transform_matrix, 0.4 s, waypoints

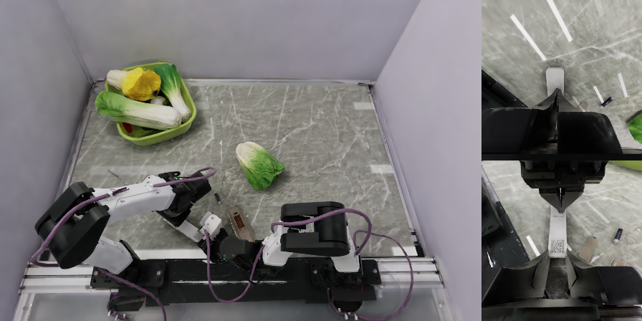R 104 107 18, 52 79 -34, 84 -55 0, 35. L 163 186 38, 24 33 -91, 83 -55 2, 3. Camera -191 19 969, 51 -3 -86, -1 -100 3
right matrix: 0.192 0.835 0.515 0.104 0.285 -0.550 0.785 0.107 0.939 -0.004 -0.344 0.018; gripper: 0.035
left matrix: 0.495 0.834 0.241 0.163 0.768 -0.551 0.328 0.186 0.406 0.023 -0.913 0.038; gripper: 0.003

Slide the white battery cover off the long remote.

right matrix: 0.193 0.835 0.515 0.104 0.284 -0.550 0.785 0.107 0.939 -0.005 -0.343 0.018; gripper: 0.023
left matrix: 0.509 0.830 0.227 0.170 0.752 -0.558 0.351 0.208 0.418 -0.008 -0.908 0.033; gripper: 0.002
